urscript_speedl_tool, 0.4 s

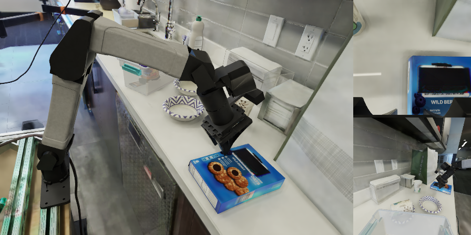R 154 408 472, 51 84 19, 43 -6 -90, 43. Camera 463, 5 56 83, 100 -9 0

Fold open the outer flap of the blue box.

speedl(in_tool([-0.009, 0.000, 0.008, -0.01, 0.01, -0.01]), a=5)
rq_move(106)
